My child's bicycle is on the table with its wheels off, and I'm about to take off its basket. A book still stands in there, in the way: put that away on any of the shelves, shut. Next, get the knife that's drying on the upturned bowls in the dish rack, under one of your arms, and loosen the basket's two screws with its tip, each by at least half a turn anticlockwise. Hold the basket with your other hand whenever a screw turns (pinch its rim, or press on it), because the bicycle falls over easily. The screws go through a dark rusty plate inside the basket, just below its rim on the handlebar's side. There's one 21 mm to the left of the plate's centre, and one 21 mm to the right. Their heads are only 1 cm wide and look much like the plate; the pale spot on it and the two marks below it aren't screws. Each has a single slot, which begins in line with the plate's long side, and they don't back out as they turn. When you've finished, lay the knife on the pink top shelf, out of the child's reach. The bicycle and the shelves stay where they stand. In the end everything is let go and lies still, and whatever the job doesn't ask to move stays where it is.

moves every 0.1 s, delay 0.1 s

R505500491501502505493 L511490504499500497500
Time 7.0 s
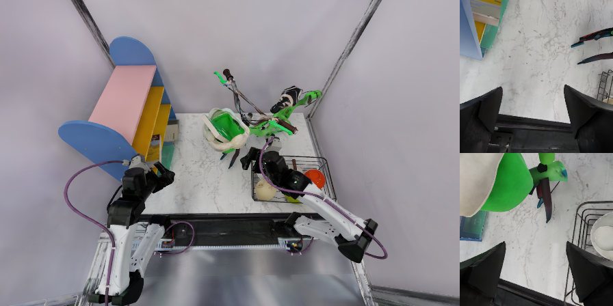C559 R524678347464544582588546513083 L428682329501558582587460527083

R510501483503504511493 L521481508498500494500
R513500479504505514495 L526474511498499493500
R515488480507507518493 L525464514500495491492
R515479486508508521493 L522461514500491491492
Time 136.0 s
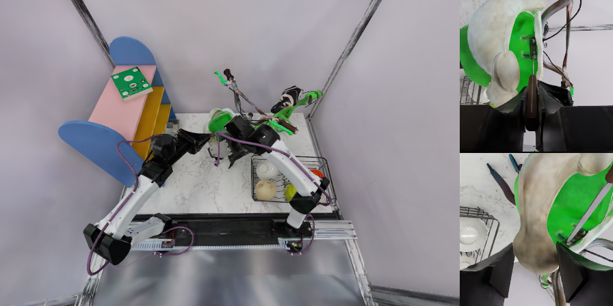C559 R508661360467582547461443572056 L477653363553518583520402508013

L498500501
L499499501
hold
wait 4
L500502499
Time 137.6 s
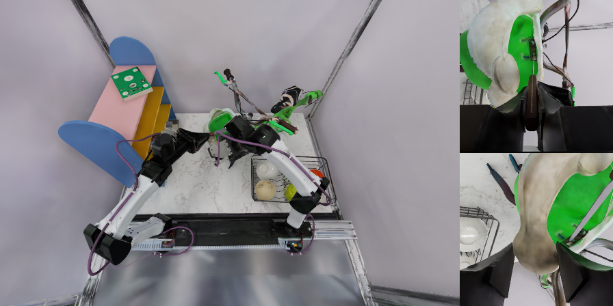C559 R508661360467582547461443572056 L476653364553517583522403505013

hold
L501500499
L503500498500501500490
L505500497
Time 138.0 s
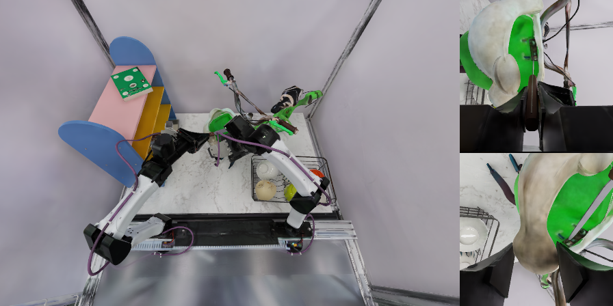C559 R508661360467582547461443572056 L476653364553517583524403505013

L506499496500502499490
L505499497
L504499497
L504499497
L504499497
L504499497
L504499498
L503499498
L502499499
L502499499
L502499499
L502499499
L502499499
L502499499
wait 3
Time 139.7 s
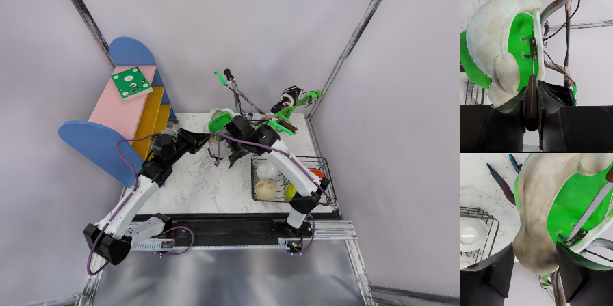C559 R508661360467582547461443572056 L477653363554517583524403505013

hold
L499499500499500499490
L496499502499500498490
L496499501
L497499501
L498499501
L498499501
L498499501
L498499501
hold
L497499501
L497499502
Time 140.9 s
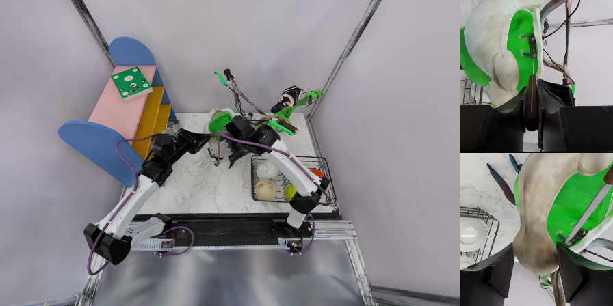C559 R508661360467582547461443572056 L477653363555517582522403505013

L497499501
L498499501
L498499501
L498499501
L500499500
L502499499500500500490
L503499498
L505499497
L504499498
L503499498
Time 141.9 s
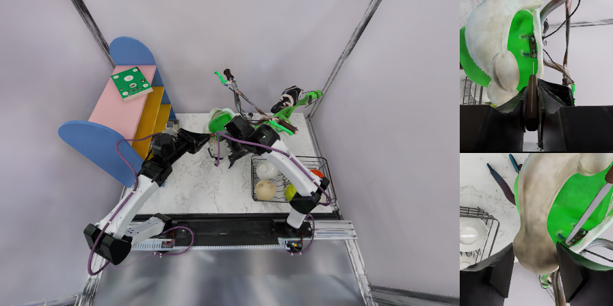C559 R508661360467582547461443572056 L477653363555517582522403505013

L503499498
L502499498
L503499498
L502499498
L502499499
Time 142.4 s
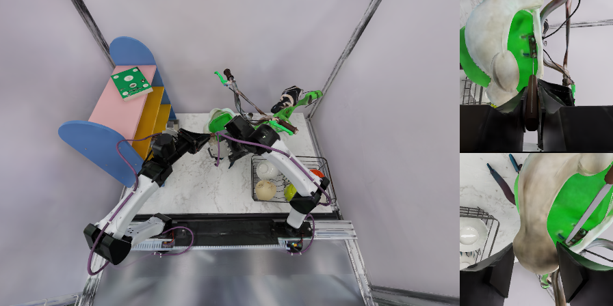C559 R508661360467582547461443572056 L477653363555517582522403506013

hold
hold
hold
L500499500501499500490
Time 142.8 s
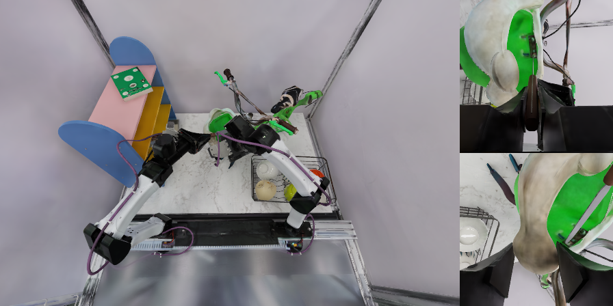C559 R508661360467582547461443572056 L477653363555517582522403506013

L500499501501498500490
L500500500496496497490
L499501500490495493490
L499501500486494490490
L499501499483494489490
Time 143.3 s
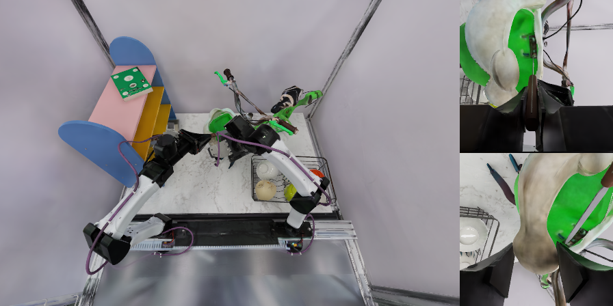C559 R508661360467582547461443572056 L478653363553519583519402510013

L500501499482494488490
L500501499482493488490
L500502500481493487490
L500502500481493487490
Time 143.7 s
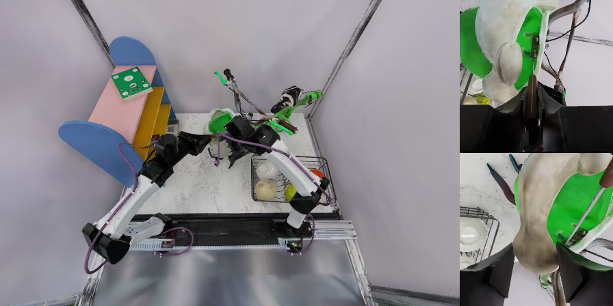C559 R508661360467582547461443572056 L478654362551526582507404526013

L499501500481493487490
L499502500482493487490
L499502500482493487490
L499502500482493487490
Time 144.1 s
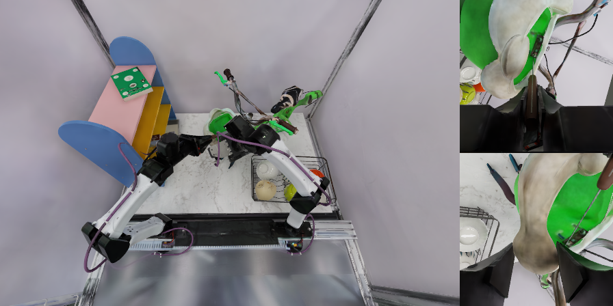C559 R508661360467582547461443572056 L479655361551533580494409542013

L499501500481493487490
L499501500481493487490
L499501501486495491490
L499500501491496494490
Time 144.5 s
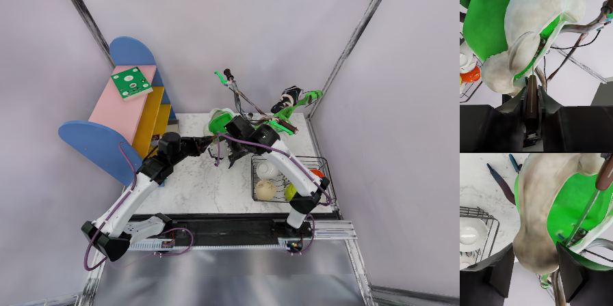C559 R508661360467582547461443572056 L479655360551540576481419555013

L498500502495497497490
L498500502497498499490
L498499502
L498499502
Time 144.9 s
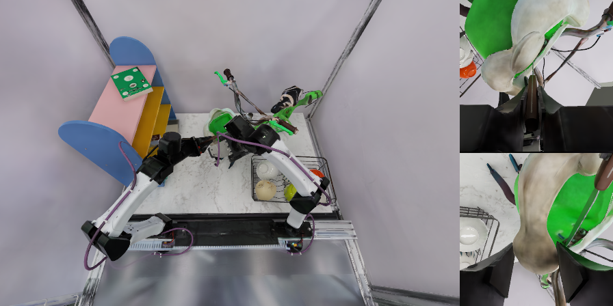C559 R508661360467582547461443572056 L479655360551542575477422559013

L498499502
L499500502
hold
hold
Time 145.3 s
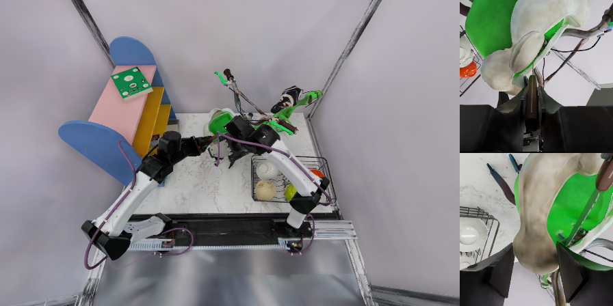C559 R508661360467582547461443572056 L479655360551543575477423559013

L499500502
L496500499
L493499498
L493499496
L491499495
L488498494
L486497494
L487496493
L492499492
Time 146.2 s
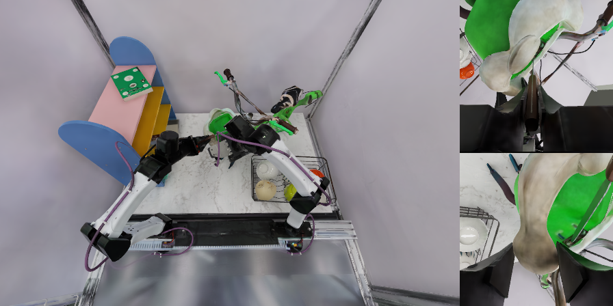C559 R508661360467582547461443572056 L476654360549542576475423559013

L497502491500503501490
L499503492499504501490
L500503492499504501490
L500503492499504501490
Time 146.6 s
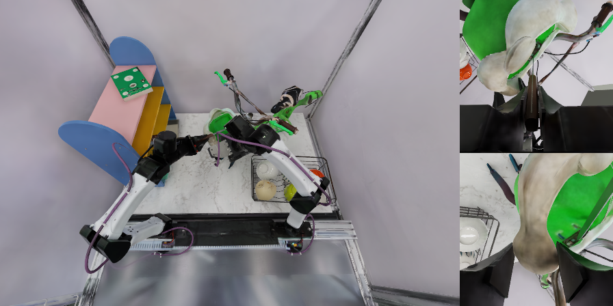C559 R508661360467582547461443572056 L475654360548542577474423558013

L500503492500504502490
L500502492500503502490
L500502494
L500503497
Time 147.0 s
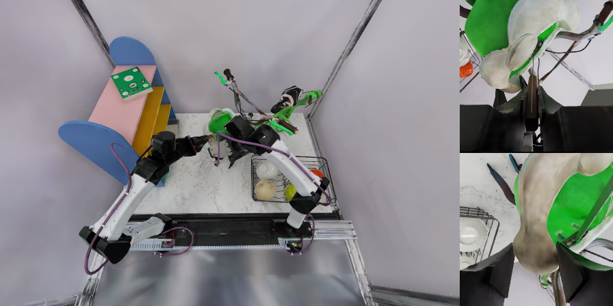C559 R508661360467582547461443572056 L475653359549542576474424559013

L501504499
L501504500
L500504501
L500503501
